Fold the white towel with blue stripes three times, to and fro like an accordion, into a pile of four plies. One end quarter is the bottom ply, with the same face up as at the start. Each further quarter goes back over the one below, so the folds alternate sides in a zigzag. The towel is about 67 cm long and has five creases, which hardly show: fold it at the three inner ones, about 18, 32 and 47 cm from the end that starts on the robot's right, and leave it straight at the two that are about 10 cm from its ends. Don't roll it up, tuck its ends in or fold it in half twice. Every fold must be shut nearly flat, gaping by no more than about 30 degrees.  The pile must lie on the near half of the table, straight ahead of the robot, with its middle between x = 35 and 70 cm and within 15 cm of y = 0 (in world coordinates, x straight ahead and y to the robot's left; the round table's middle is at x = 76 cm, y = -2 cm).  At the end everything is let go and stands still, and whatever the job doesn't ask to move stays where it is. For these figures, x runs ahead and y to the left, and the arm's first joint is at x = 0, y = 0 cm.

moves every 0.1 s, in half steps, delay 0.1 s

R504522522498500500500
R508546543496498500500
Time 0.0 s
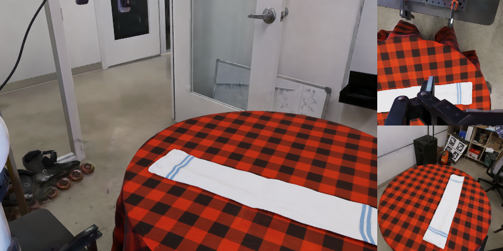C527 R468521389495600500417496555087e407463290

R515582579492496499500
R517610607488496499500
R521630623486496501500
R521636629484496501500
R523638630484498503500
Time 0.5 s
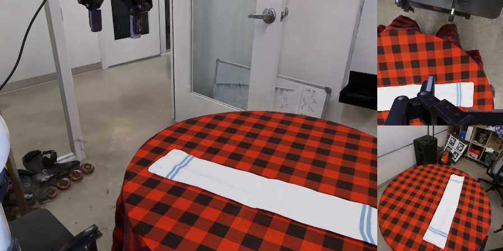C527 R470537401496600495415499553087e413458301

R525634630486498501500
R529632632486498499500
R531632632486496499500
R531634630486496499500
R531638630486498499500
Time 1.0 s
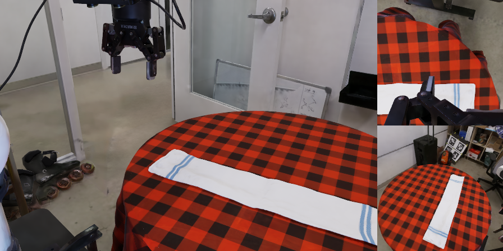C527 R473562421496599487413503550087e431452327

R531644626488498499500
R529648624490498501500
R524654618490500501500
R524658614490500499500
R523662608492500499500
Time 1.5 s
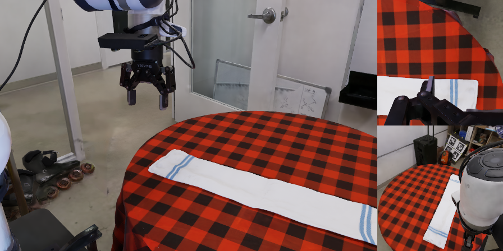C527 R476588439497598479412507547087e449460355

R523666602492500499500
R526670594494500497500
R528672588494500497500
R527660576496500496500
R524646568
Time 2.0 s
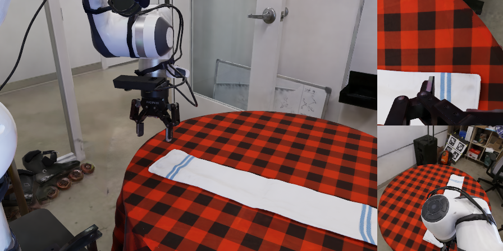C527 R477618453496596474411509545087e461479377

R523618556497502494500
R522594550499502494500
R522564542499500494500
R519544536501500494500
R519524529501500494500
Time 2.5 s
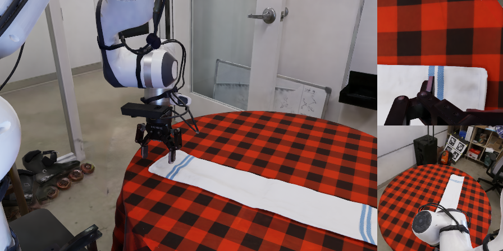C527 R478638459496596471411509545087e465496388

R518512521501500494500
R517504517501500494500
R517500513501500494500
R515500511501500494500
R515502509
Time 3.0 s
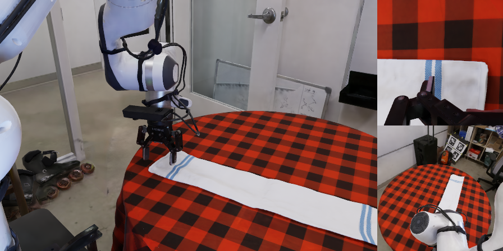C527 R479640461496596472411510545087e465499390

R511502507
R506504505
R502504504
R500502502
R500502502
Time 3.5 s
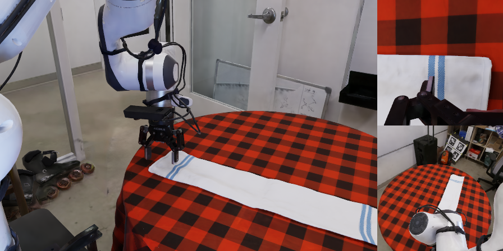C527 R480640462498596472411512545087e464499390

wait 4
R502504500
R506510499498502500500
R506512499
R508514499
R508516499
R506514499
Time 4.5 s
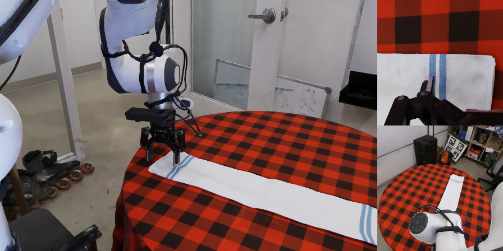C527 R482642462499596472412512546087e465501391

R504512502
R502510502
R500510502
R500510500
R500510500
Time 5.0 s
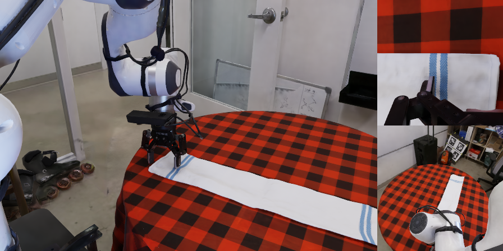C527 R482644462498596472412512546087e465502392

R500510502
R500510502
R500510502
R500514500
R500500500
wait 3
R508498495
R513498491
R523496486
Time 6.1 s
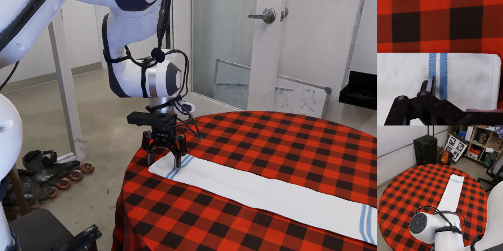C527 R482645462498596472412512546087e465503392

R531496481
R536482477493500487500
R540468473486498473500
R538450471474498456500
R528434470465500441500
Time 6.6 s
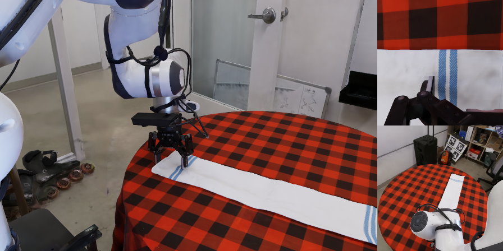C527 R489644460506595469413520546087e463503392

R520424476462500433500
R517420483462502429500
R521430484464502435500
R527446484467502443500
R536468481474504456500
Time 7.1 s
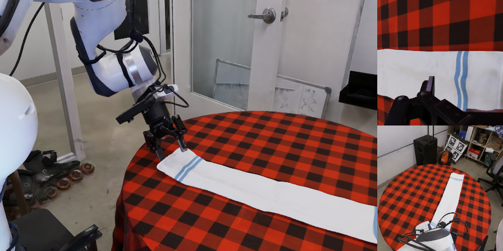C527 R492631457542576451430562536087e447504398

R542484478481504467500
R536492481486504481500
R525494484491504491500
R513492487494506497500
R505492490494504499500
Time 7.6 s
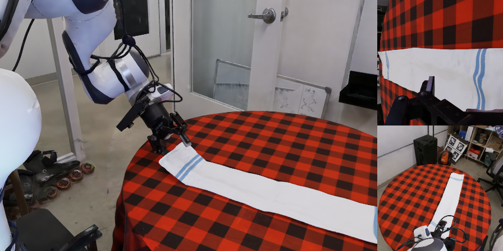C527 R497629455554564445442576530087e442510401

R501492490494504501500
R501494488494504501500
R499496490
R497500492
R498502496
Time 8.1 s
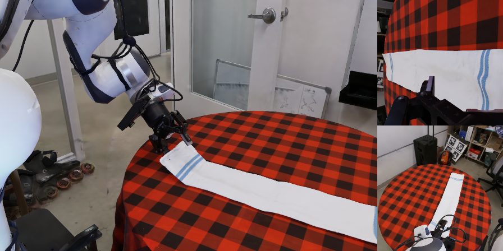C527 R498628454555562443444577530087e442510401

R498502498
hold
hold
hold
R496502500
R496502498
